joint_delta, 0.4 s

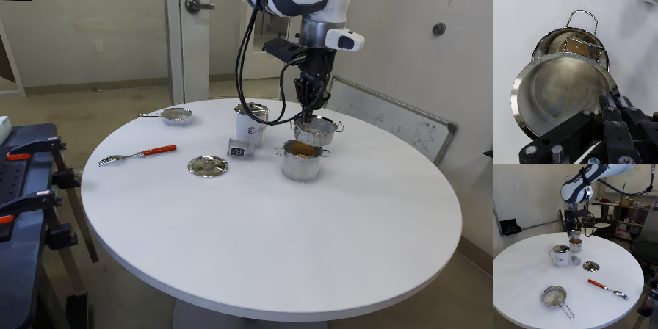R joints -3 51 -3 -75 2 127 1, 743 -58 124, 0 0 -100, 11 99 0, 3. Camera 311 -599 393, 39 76 -52, 90 -43 6

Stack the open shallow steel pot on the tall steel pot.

R516475488441492533510497
